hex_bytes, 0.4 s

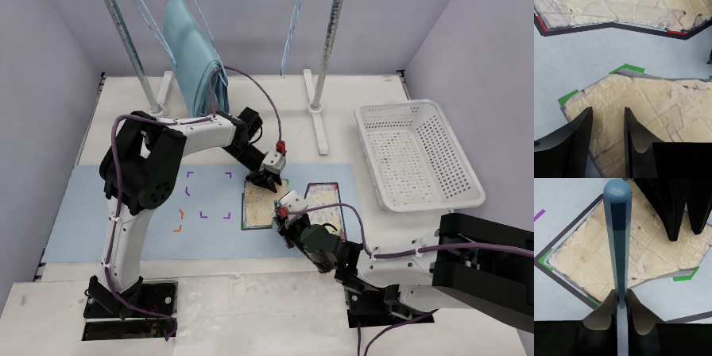R 45 650 204, -59 38 71, 76 -3 65, 7. L 46 669 307, 77 47 -43, -48 -2 -88, 24. Camera 692, 2 90 44, 100 -3 0

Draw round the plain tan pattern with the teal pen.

83C97E8736A4816887FFF8097FF806800800800BCE
